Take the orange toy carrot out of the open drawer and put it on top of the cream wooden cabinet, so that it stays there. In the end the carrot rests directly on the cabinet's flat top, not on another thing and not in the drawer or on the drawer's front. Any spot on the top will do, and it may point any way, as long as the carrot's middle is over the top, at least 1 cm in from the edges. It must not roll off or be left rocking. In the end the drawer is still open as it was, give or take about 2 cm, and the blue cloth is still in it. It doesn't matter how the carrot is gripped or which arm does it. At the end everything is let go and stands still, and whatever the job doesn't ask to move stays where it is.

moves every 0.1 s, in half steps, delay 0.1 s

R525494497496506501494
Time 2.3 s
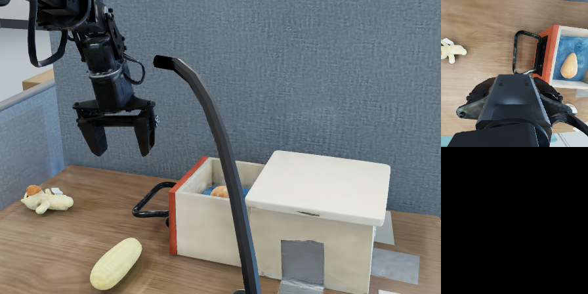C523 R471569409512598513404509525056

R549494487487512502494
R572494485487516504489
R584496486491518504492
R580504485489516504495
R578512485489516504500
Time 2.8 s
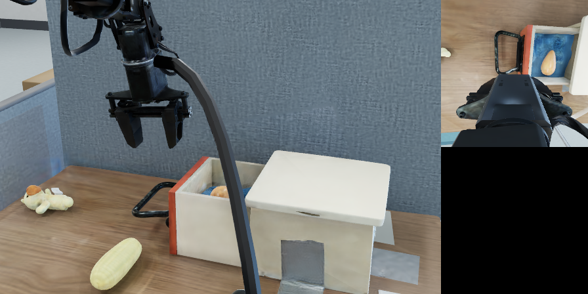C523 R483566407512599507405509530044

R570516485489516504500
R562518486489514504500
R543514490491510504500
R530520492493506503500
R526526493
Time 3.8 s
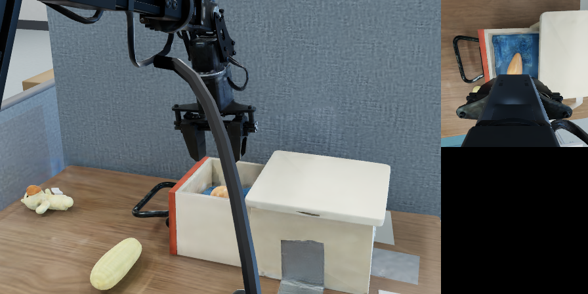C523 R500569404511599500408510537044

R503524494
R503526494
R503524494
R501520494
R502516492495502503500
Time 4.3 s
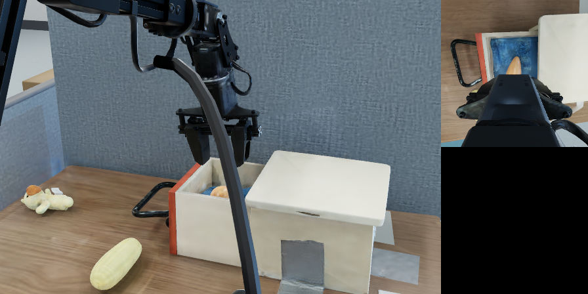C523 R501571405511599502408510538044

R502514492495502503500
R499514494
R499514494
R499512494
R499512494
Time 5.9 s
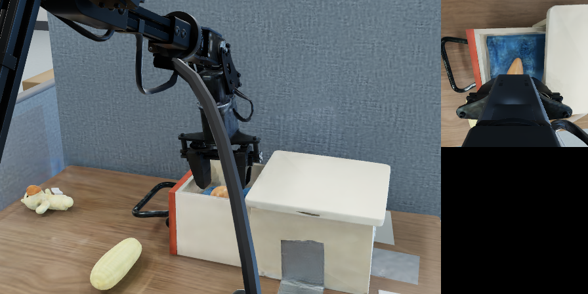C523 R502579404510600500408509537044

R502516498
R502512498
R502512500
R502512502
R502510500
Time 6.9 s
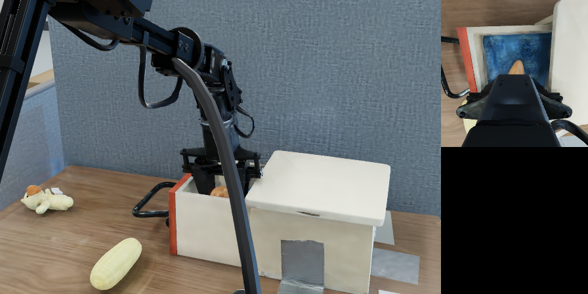C523 R502584404510600500408509537033

R500498500500500498488
R500498500500500500488
R500498500500500500488
R500500500500500500494
R500500500500500500494
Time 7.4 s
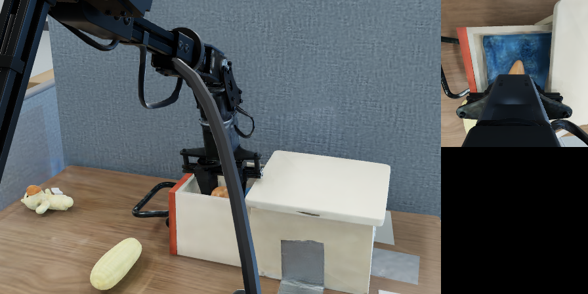C523 R502584404510600500408509537028

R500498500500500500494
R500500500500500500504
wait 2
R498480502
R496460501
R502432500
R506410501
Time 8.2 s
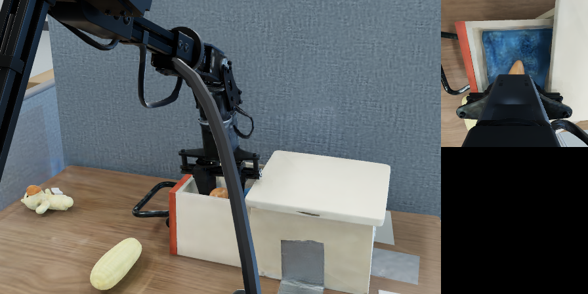C523 R501582402508600496408509537028

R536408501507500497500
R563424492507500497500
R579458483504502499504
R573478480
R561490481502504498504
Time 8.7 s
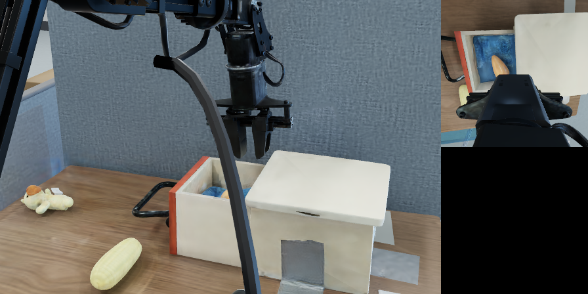C523 R511566401509600498407509537019

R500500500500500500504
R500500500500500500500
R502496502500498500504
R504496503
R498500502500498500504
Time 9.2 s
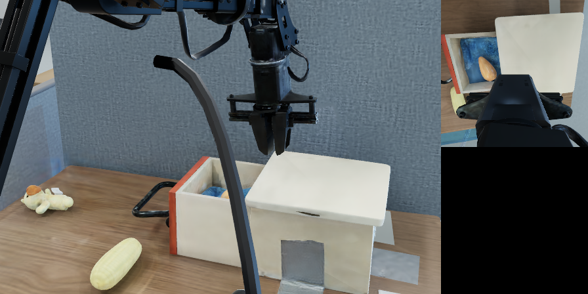C523 R516565399510599499408510539010

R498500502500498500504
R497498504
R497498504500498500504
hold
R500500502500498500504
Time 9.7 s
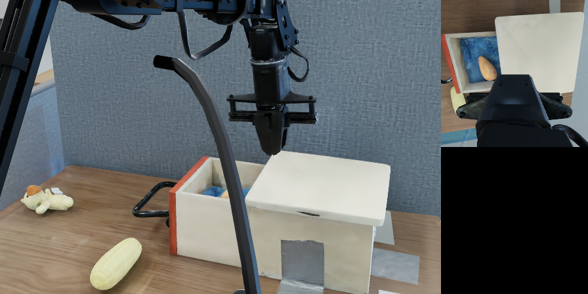C523 R516565399510599499408510539001

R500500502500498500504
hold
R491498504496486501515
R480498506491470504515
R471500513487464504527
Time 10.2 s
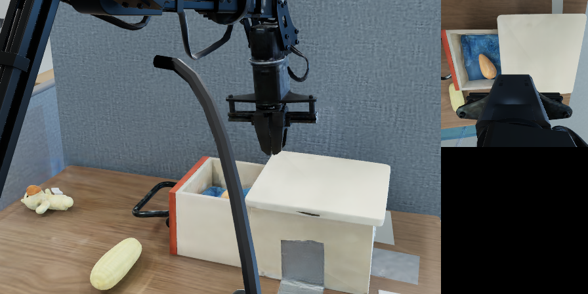C523 R516565399509600497406509532009

R460504519487462502518
R455510522485460501522
R455512520485460501514
R460516519484460499508
R462518515484462497500
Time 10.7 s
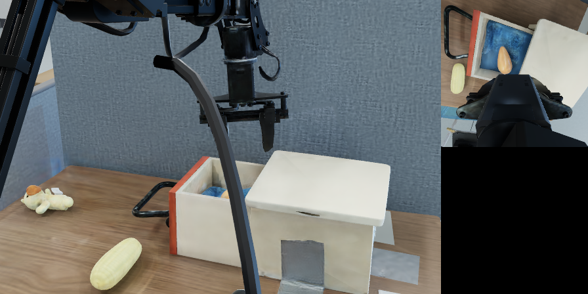C523 R507566402507599489400507500042

R475514512491474496500
R482516509494476497500
R489520504496476497500
R489522502496478497500
R492516500496484497500
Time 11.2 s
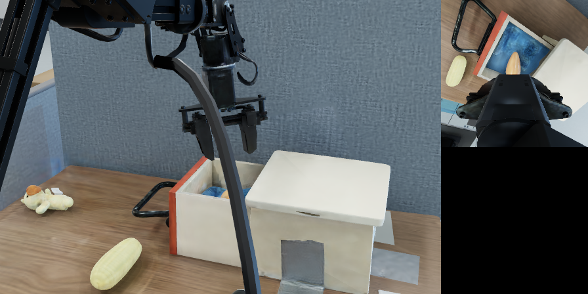C523 R503569404511598486403508478043

R496514499498482498500
R500516498499478496500
R501516496498476498500
R498510498498484498500
R498508498498494498500
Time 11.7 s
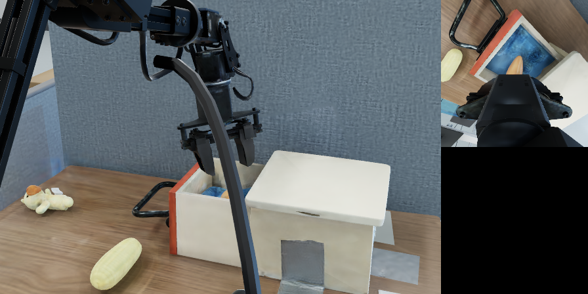C523 R502573404513598487408507463043

R500510498
R500506498
hold
hold
hold
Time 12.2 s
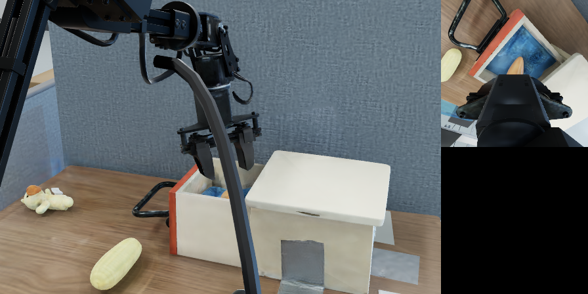C523 R502574404513598487408507462043

R503518494
R503528493
R503524493
R505520495
R507520495
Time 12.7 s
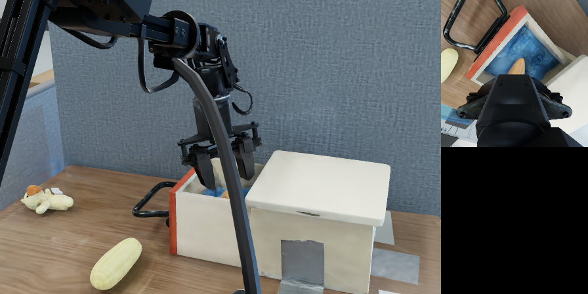C523 R502578404515598488409509461043

R505520493
R505522493
R507520493
R507514495
R507516495
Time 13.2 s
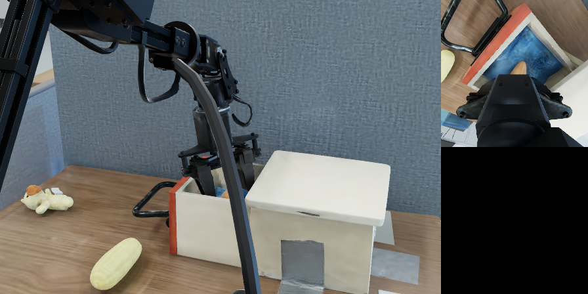C523 R502581403515598488409509460043

R505518495
R505514495498500500494
R505508495498502500494
R503504496498502500488
R503504496498500500488
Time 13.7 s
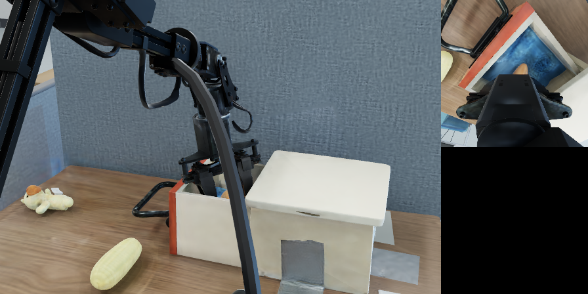C523 R503583403515598488409509459036

R503504496500500500488
R503504496498500500488
R502502498498502500488
R503502496500502500488
R502502498500500498494
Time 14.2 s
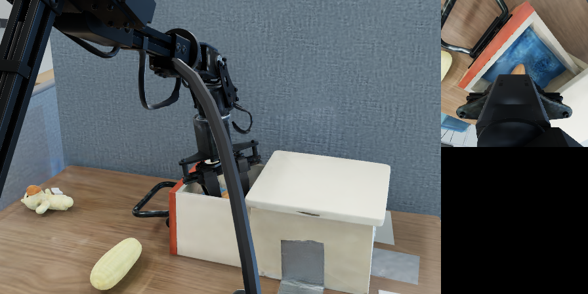C523 R503583403515598488409509459028

R502500498500500500494
R500500498500500500494
R500500500500500500504
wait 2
R500500500500500500514
R500500500500500500512
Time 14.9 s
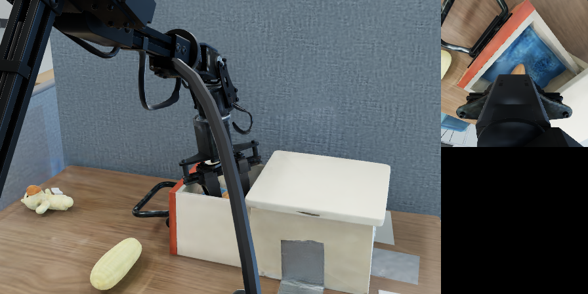C523 R503583403516598488409509459030

R500500500500500500508
hold
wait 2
R500500498492496500500
R501502494484490501500
R501504496482488499500
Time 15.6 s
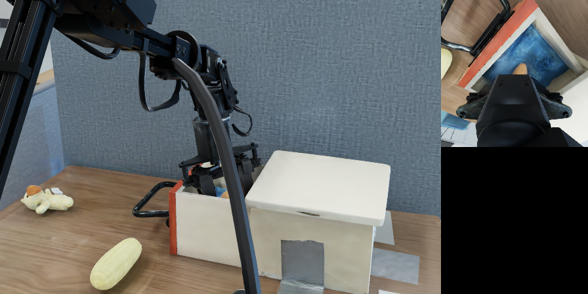C523 R503584402515598485410507458039

R499504496484490499500
R496502499490492500500
R498500500496494499500
R498500500
hold
